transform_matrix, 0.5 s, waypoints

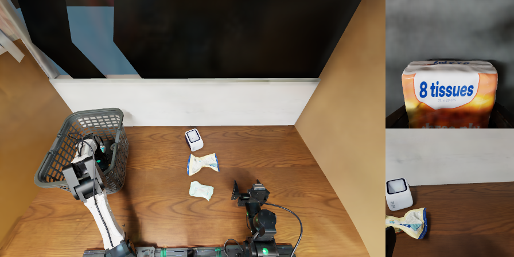R 243 -251 193, 100 -1 -6, -1 -100 -1, 98. L 391 480 46, -8 6 -100, 89 46 -4, 51. Camera -40 -1 871, 67 -2 -74, -2 -100 1
right matrix: 0.058 -0.009 0.998 0.243 -0.006 -1.000 -0.009 -0.251 0.998 -0.006 -0.058 0.193; gripper: 0.098
left matrix: -0.458 0.886 -0.076 0.391 0.885 0.462 0.060 0.480 0.088 -0.039 -0.995 0.046; gripper: 0.051

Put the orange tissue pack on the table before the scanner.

right matrix: 0.056 -0.010 0.998 0.243 -0.007 -1.000 -0.010 -0.251 0.998 -0.007 -0.056 0.193
left matrix: -0.305 0.932 0.196 0.357 0.943 0.268 0.195 0.431 0.129 0.245 -0.961 0.248; gripper: 0.046
